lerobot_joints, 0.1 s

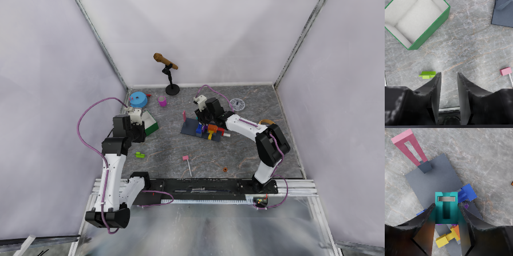R joints 37 100 69 -7 -5 -5, 372 -2 142, 57 56 -60, 70 -71 0, 32. L joints 0 46 58 -56 4 4, 216 294 235, 71 -7 -71, -10 -99 -1, 22. Camera -173 0 971, 50 5 -87, 1 -100 -5
{"right_j1.pos": 36.9, "right_j2.pos": 99.9, "right_j3.pos": 69.0, "right_j4.pos": -6.5, "right_j5.pos": -5.1, "right_j6.pos": -4.7, "right_grip.pos": 38, "left_j1.pos": -0.1, "left_j2.pos": 46.3, "left_j3.pos": 58.0, "left_j4.pos": -56.4, "left_j5.pos": 3.7, "left_j6.pos": 4.2, "left_grip.pos": 26}

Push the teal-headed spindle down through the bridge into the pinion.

{"right_j1.pos": 37.0, "right_j2.pos": 100.9, "right_j3.pos": 67.5, "right_j4.pos": -4.6, "right_j5.pos": -5.1, "right_j6.pos": -5.1, "right_grip.pos": 0, "left_j1.pos": -0.1, "left_j2.pos": 46.3, "left_j3.pos": 58.0, "left_j4.pos": -56.4, "left_j5.pos": 3.7, "left_j6.pos": 4.2, "left_grip.pos": 26}
